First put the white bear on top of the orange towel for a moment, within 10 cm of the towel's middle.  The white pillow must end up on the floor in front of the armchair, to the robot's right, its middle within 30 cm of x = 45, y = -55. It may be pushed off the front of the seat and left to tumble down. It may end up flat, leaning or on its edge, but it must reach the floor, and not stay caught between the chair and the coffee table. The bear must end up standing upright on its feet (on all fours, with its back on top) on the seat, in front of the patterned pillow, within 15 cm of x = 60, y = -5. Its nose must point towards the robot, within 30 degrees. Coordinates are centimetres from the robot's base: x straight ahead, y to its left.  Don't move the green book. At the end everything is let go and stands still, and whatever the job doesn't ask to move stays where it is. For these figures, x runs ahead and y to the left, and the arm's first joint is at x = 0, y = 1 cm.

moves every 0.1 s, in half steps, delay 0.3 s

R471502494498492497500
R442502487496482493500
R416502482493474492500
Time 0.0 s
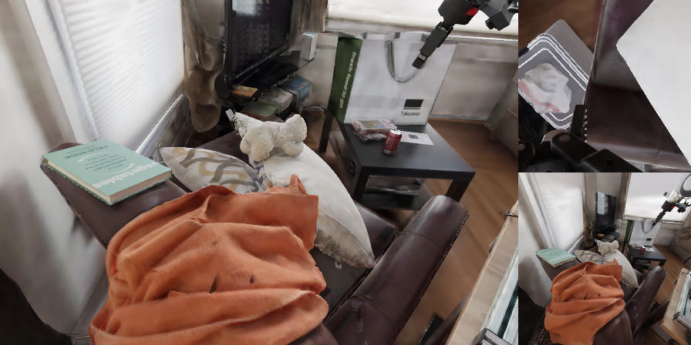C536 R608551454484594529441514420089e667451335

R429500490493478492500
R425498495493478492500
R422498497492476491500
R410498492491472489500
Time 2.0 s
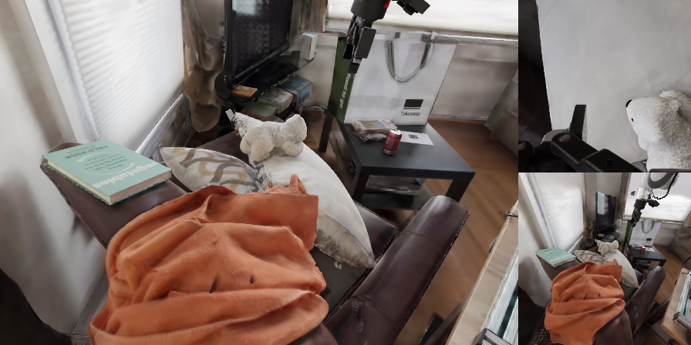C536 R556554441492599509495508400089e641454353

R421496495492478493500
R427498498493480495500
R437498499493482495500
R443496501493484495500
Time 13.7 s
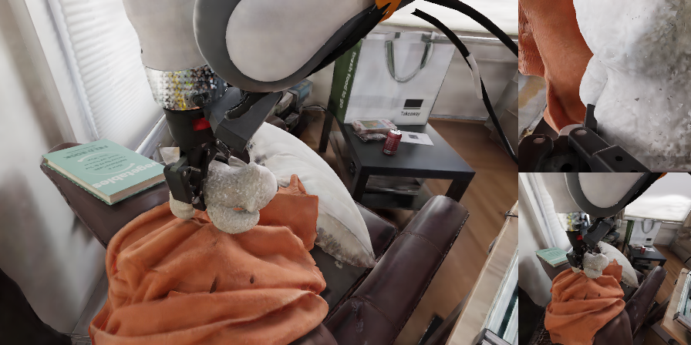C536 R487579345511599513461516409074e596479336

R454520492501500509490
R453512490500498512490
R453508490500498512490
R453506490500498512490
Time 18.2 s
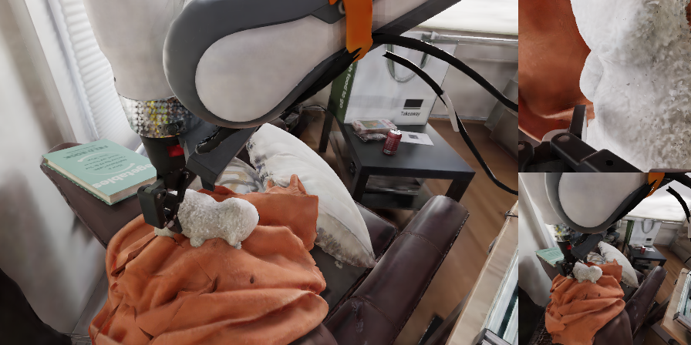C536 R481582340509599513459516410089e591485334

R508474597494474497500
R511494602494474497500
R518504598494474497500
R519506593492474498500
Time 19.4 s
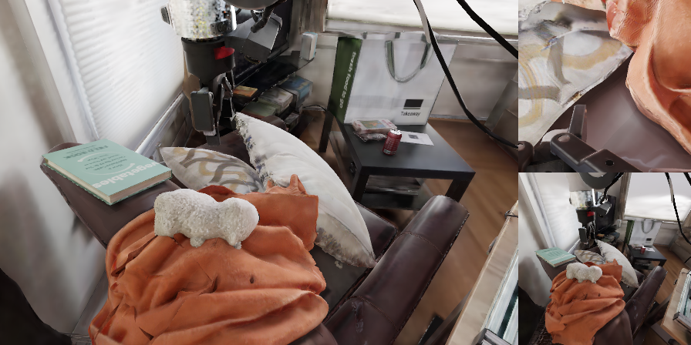C536 R489567377511599509488510401089e598477347

R503540586493476504500
R500546583493476504500
R497554583495478503500
R494562582495478503500
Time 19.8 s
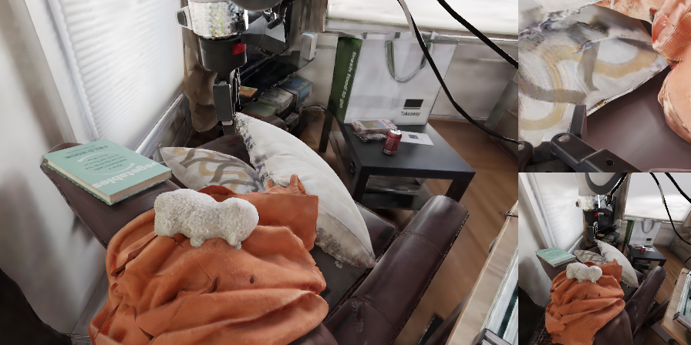C536 R494570390511599507499507400089e599477352

R492566581496478505500
R490568579494478506500
R489568580494480506500
R488566576495480503500
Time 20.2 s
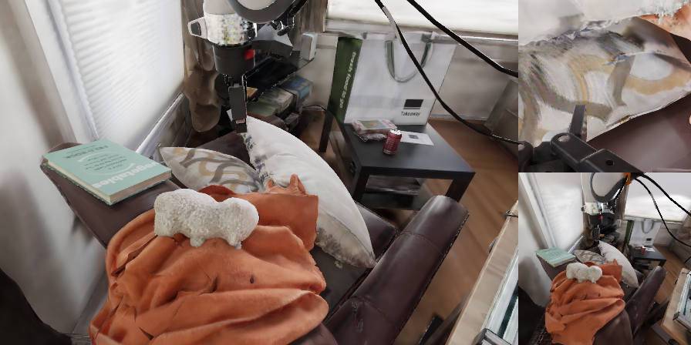C536 R497577402512599505508504400089e598479357

R483550558496484505500
R476544551497486506500
R470536545497486506500
R471534542497488506500
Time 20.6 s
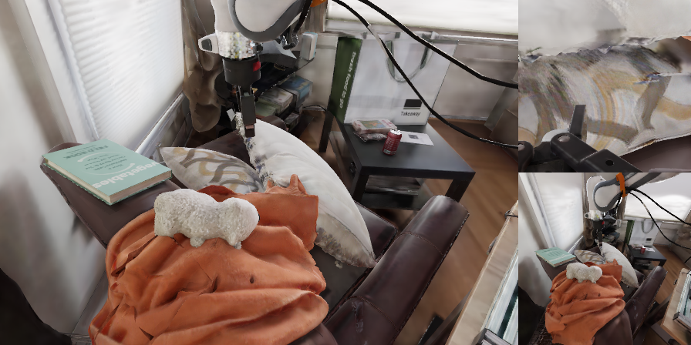C536 R501585412513599504516502401089e597483362

R471532542499488505500
R470530540499490505500
R470526536499490505500
R469524534499492505500
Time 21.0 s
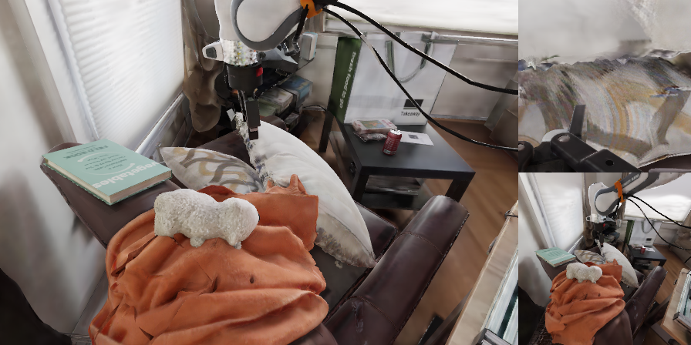C536 R502589417513599503520500402089e596485365

R470524531500492507500
R471524530499492505500
R473522529499492505500
R471520526500494507500
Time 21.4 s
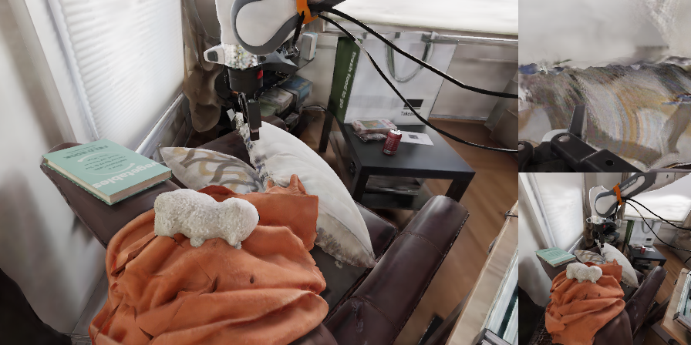C536 R502591419513599503522500402089e596487366

R471516521500494507500
R469512518500494507500
R470512515500496507500
R470512515500496507500
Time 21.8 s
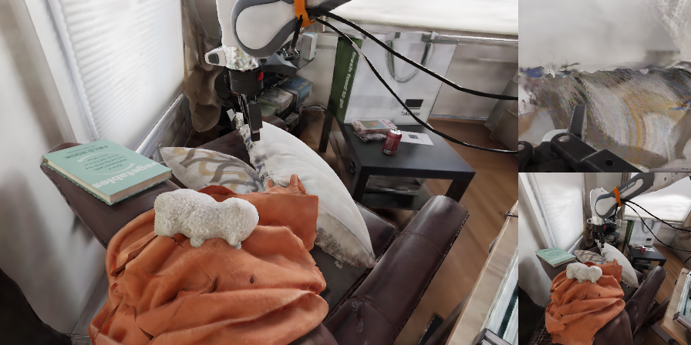C536 R502593421513599503523499403089e595488367

R471512517500496507500
R474510515500496504500
R482508513
R488504507
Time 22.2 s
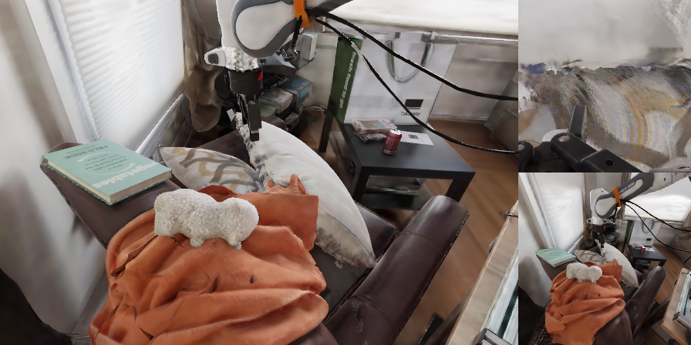C536 R501593422512599502524499403089e595489368

R495500503
hold
R502496499
R504496500
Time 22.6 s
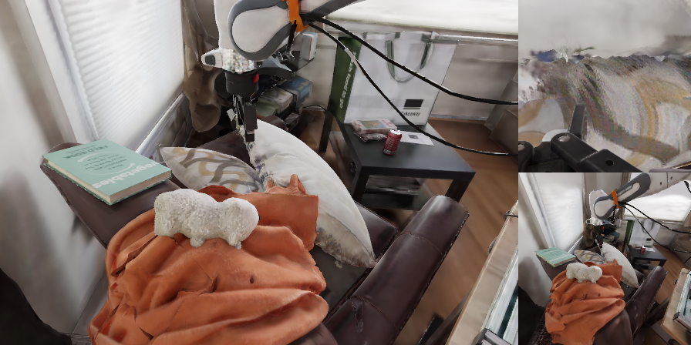C536 R498595424510599502525500403089e594491369

R506496499
R506498499
R506498499
R506498499
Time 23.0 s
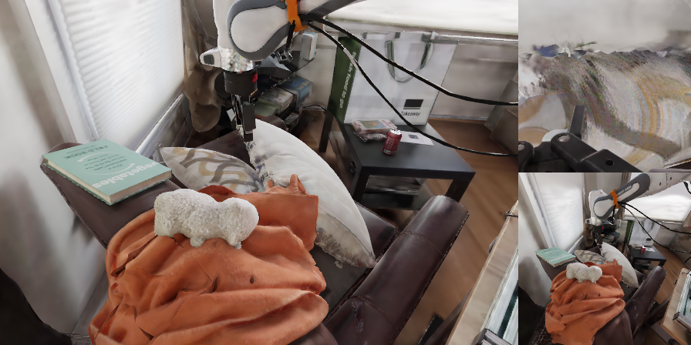C536 R498595424510599502526500403089e593492370

R506498499
R506498499
R506528499
R506558499
R506572499
R500592500
R497600502
R495576503
R504568502504498500500
R513562502503496498500
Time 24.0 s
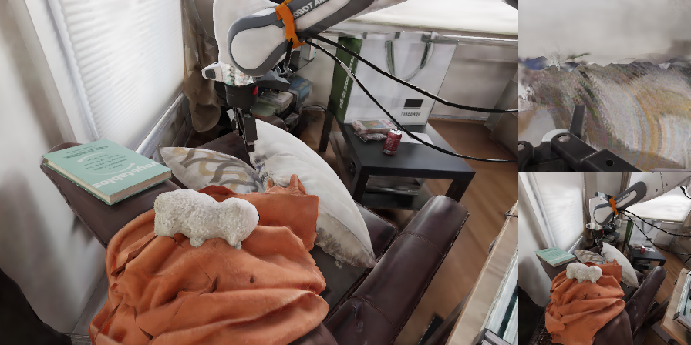C536 R499604423512599502526498403089e592495370

R541542499505490497500
R565528497506482494500
R558512496507484496500
R576496495506484494500
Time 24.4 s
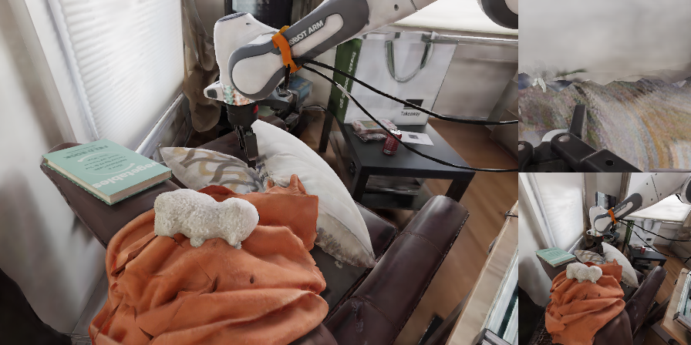C536 R501614423514599502527498404089e590499371

R594488494506480494500
R582488494504484495500
R595488493506482494500
R607488493507480492500
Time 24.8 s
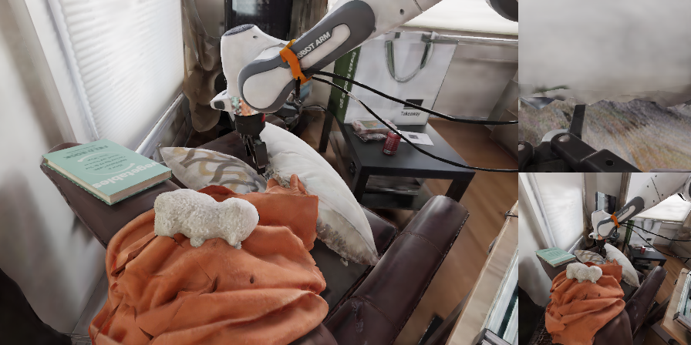C536 R508618423517598506536499407089e592496370

R592490495505484493500
R601490495505482493500
R605490497505480493500
R587490498504484495500
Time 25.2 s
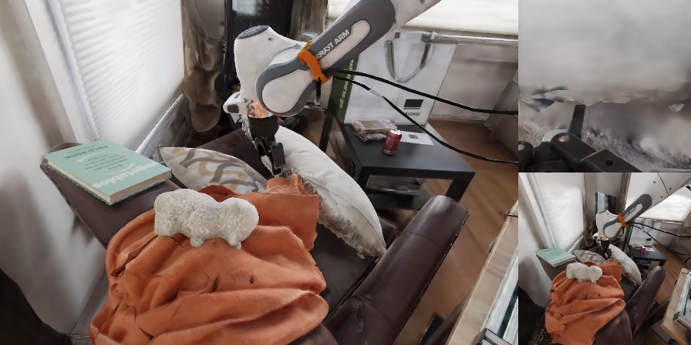C536 R517617422519598509543500410089e595490369

R594488503504484495500
R600486509506482494500
R584488509505486497500
R588486516505490497500
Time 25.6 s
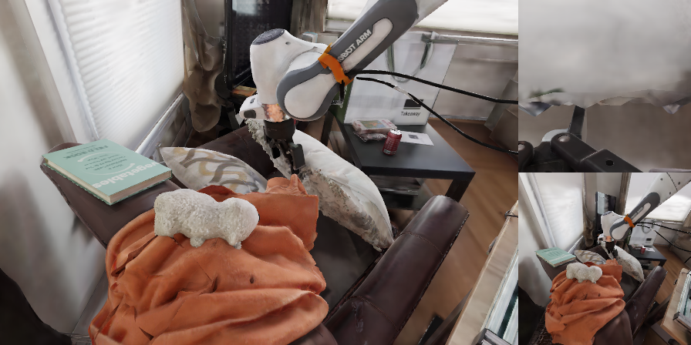C536 R528617422522597512551499414089e599484368

R592486523503492498500
R574486520504494500500
R581486527503494501500
R585484534504492500500
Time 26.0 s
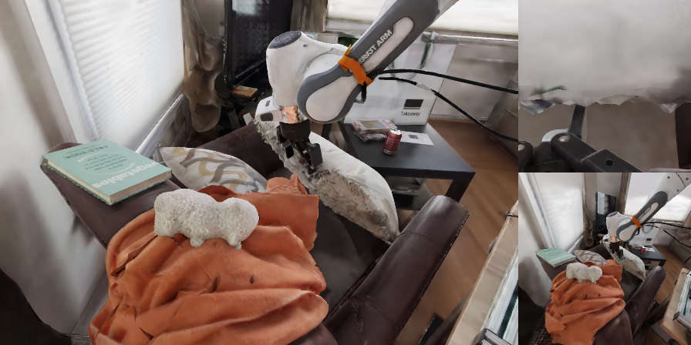C536 R539616424525596516556499417089e602479366

R569486527503494501500
R576486532503494501500
R580486535503494501500
R566488526503494501500
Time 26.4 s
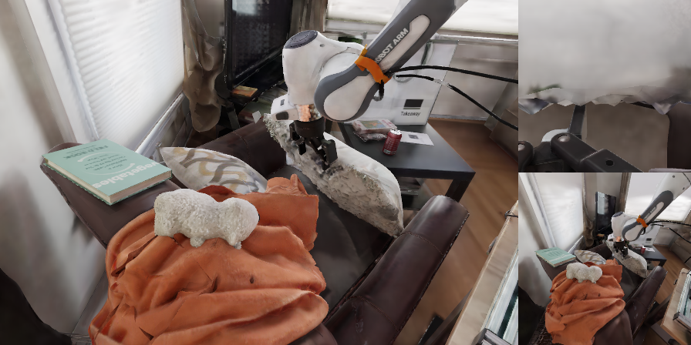C536 R550615429527594518560499420089e606475367

R574490531503494501500
R580490535504492500500
R563492526504494502500
R570494529
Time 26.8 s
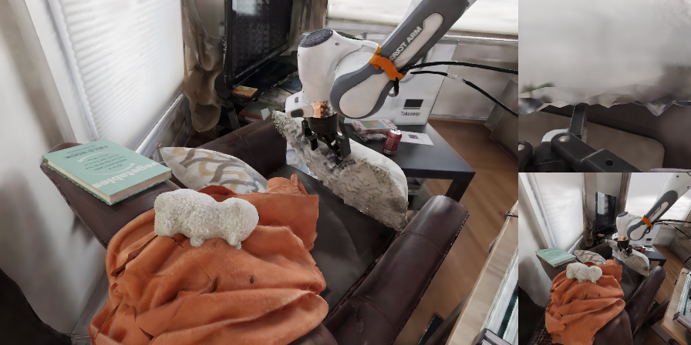C536 R559614434528594520562498422089e610473367

R573494534502496503500
R558494524
R565496532
R569498536
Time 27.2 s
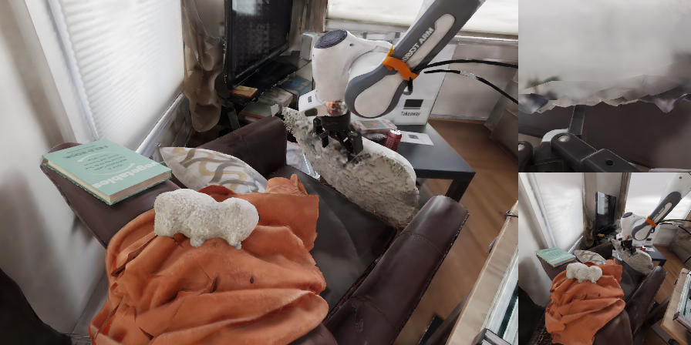C536 R567614439529593522564498423089e612471368

R555498528
R563500533
R568502537500500507500
R553500527500500507500
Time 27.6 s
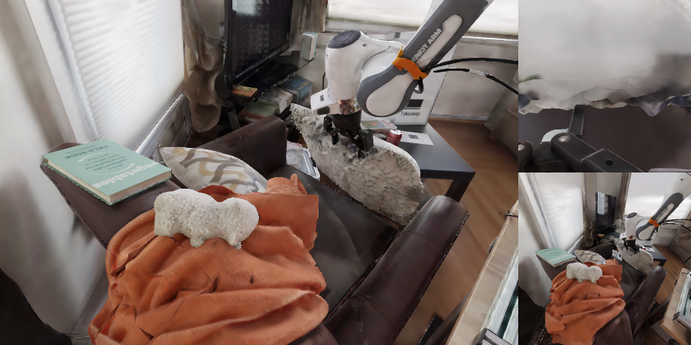C536 R576615445530593523565498424089e614471370

R556500530501500506500
R551500528
R550502527
R535502517
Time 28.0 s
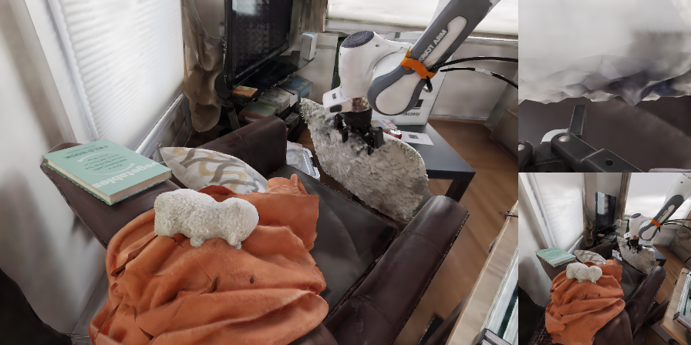C536 R585616451530593522564498423089e617470373

R531502514
R526502513
R526502513
R524504514
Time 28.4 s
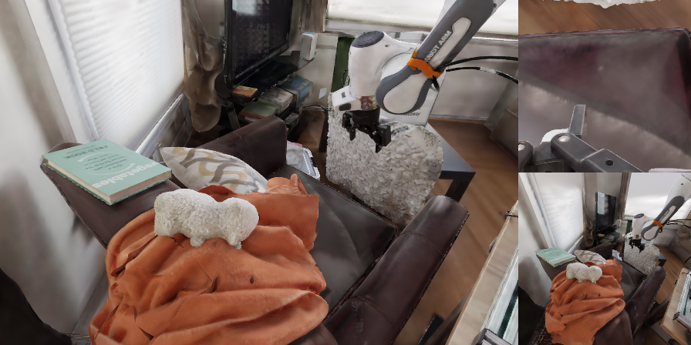C536 R592616455530593523564498423089e619470375

R524504514
R521504513
R520504511
R519506512
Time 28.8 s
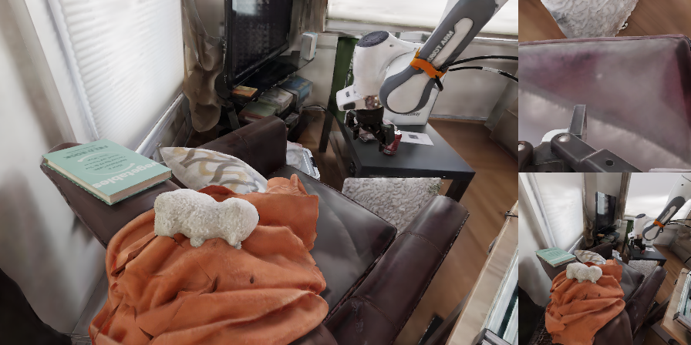C536 R594616457530593523564498423089e619470376

R515506510
R510506506
R506506503
R505506501
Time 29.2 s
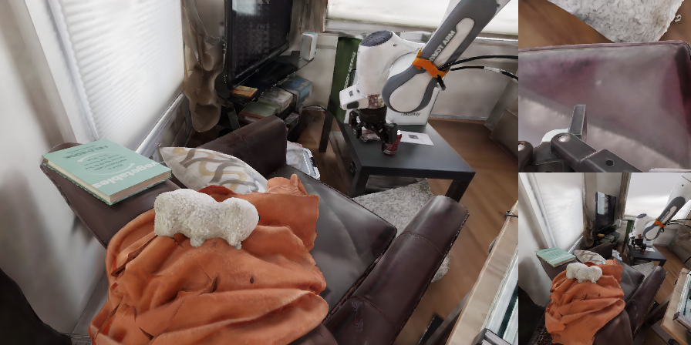C536 R597616458529593523564498423089e620470376

R503506501
R504506502
R505504501
R504502500
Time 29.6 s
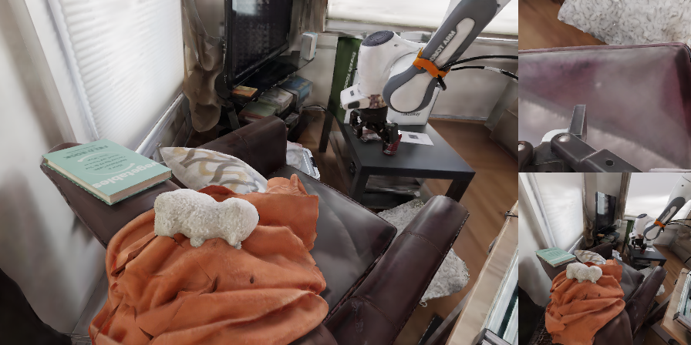C536 R597616459529593523564499424089e621470377

hold
hold
hold
hold
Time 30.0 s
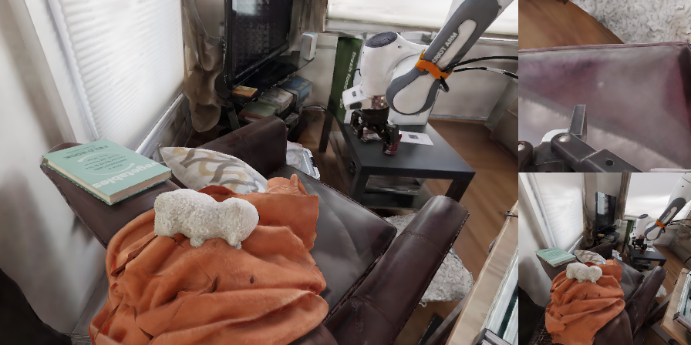C536 R598617459527593523565500424089e621470377

hold
R472472472499508503500
R445446444499518505500
R420422417498526508500
R408406396496534509500
R406400386494536510500
R412400384494538510500
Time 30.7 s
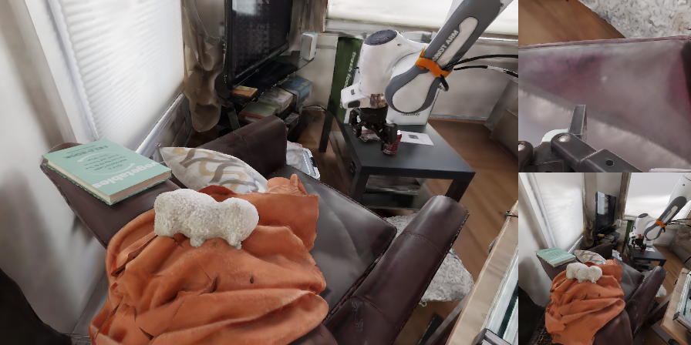C536 R593613456526594523562502421089e622468374

R418402386494538510500
R421406387494538510500
R421408387494538510500
R419410388494538510500
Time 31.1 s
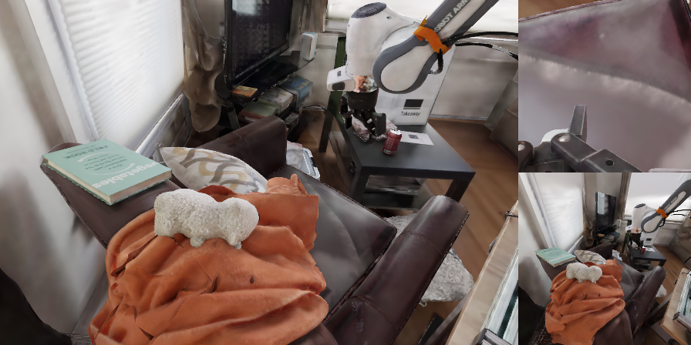C536 R579601444524595519551504414089e625463366

R425420398495534507500
R431430408495532507500
R436440417494530506500
R455458438495524503500
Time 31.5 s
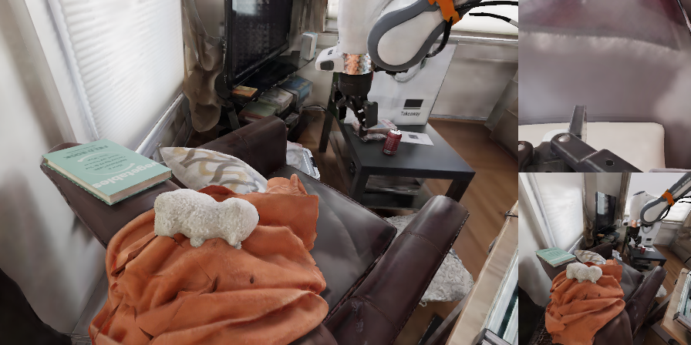C536 R565587427521597515536506407089e630458357

R455460438495522503500
R452460433495524503500
R444454424493526504500
R453460435492520502500
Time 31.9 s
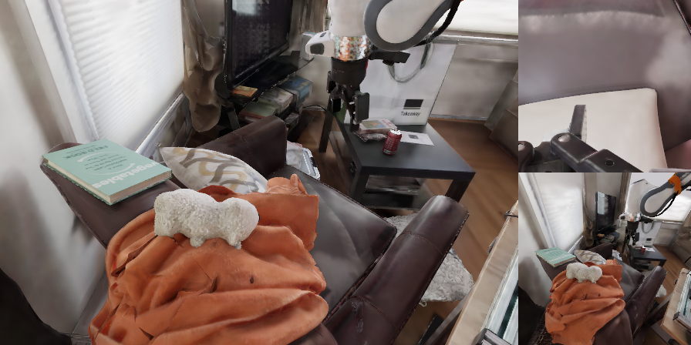C536 R557580419518597513526508404089e632456353

R451458431492520502500
R449458428493522504500
R442456420493524504500
R455464431494520501500
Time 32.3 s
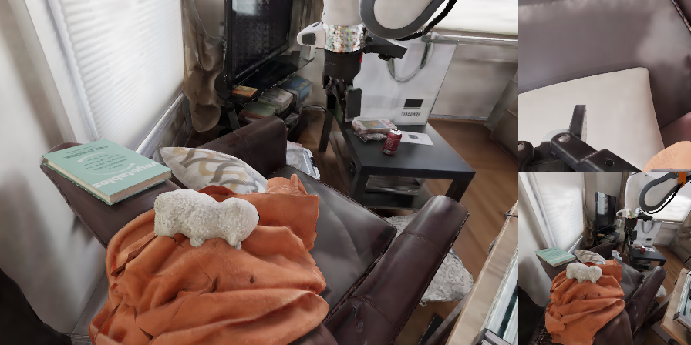C536 R551575411517598511519508402089e632456351

R453464428494520501500
R450464422494522501500
R444460415493524504500
R455466427492520502500
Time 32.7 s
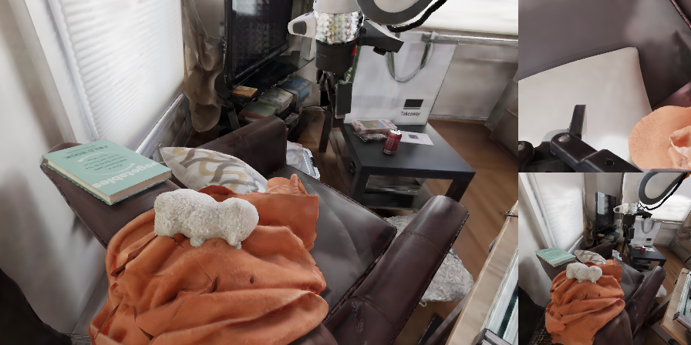C536 R544571404515598510512508401089e632455349

R454466425492520502500
R452466421492520502500
R445464414492522502500
R457470426493518500500
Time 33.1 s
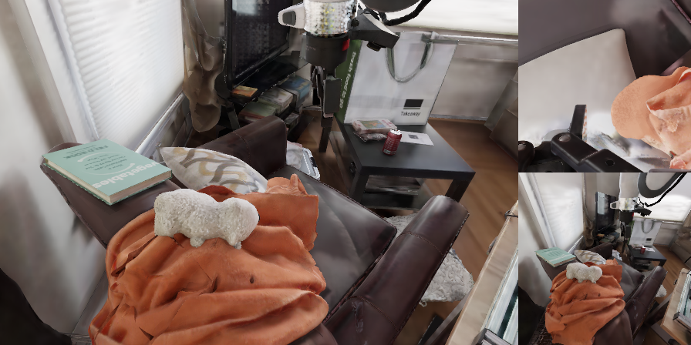C536 R537567396512599508504508400089e632455348

R455472422493520500500
R451474420491520501500
R443472410492522502500
R452480426493518500500
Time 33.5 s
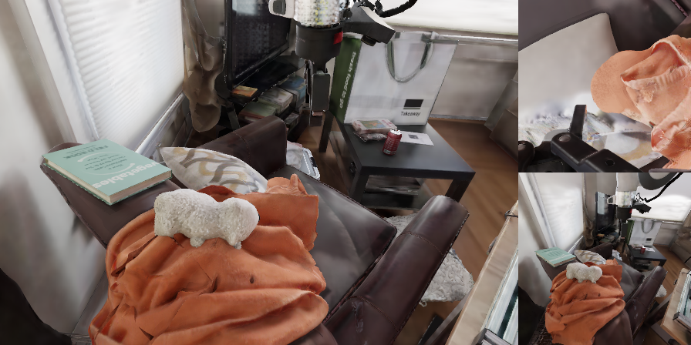C536 R530562386510599507496508400089e631455346

R450480422493520500500
R447482420491520501500
R439478411491522501500
R451484424492518498500
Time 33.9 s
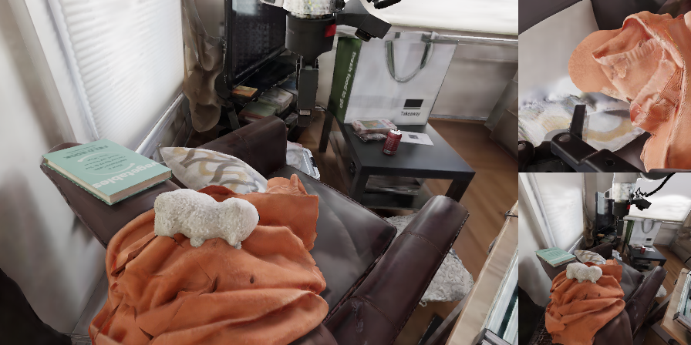C536 R524559378507600506489507401089e630456345

R449482421492518498500
R447482417490520499500
R441478410490522499500
R453482423492518498500
